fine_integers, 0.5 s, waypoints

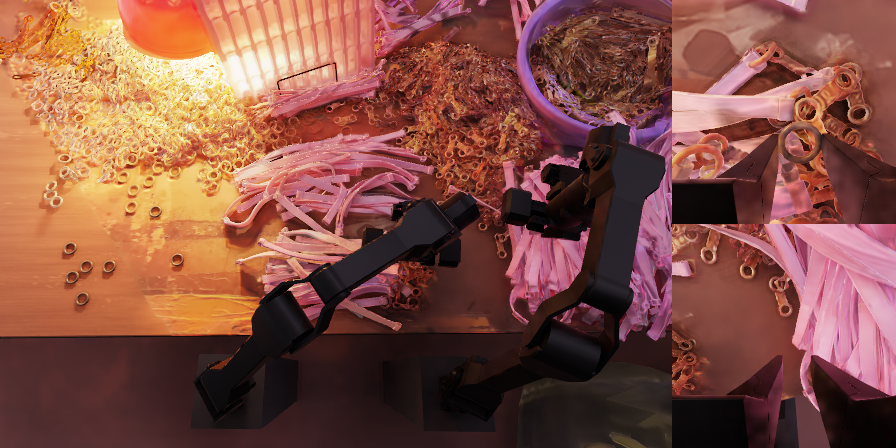R 289 -363 163, -4 1 -100, -25 -97 0, 18. L 271 -126 65, 13 1 -99, -7 -100 -2, 24. Camera 45 11 879, 34 1 -94, 1 -100 0
28874,-36331,16292,-31109,3897,577,1794,27148,-12565,6536,-31226,1113,-1958,2409

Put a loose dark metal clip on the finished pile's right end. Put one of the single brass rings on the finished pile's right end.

28869,-36334,16310,-31114,3891,569,1992,27023,-12735,6565,-31224,1126,-1967,3452
